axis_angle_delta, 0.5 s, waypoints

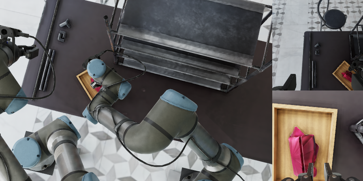R 393 158 98, 4 -4 -100, 75 -66 6, 21. L 371 410 617, 48 1 -88, 0 -100 -1, 88. Camera 91 -62 1993, 15 3 -99, 23 -97 0

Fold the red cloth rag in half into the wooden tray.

right position: -1.7 0.2 2.9; rotation: -0.87 -0.46 -0.16 0.1; gripper: 2.1
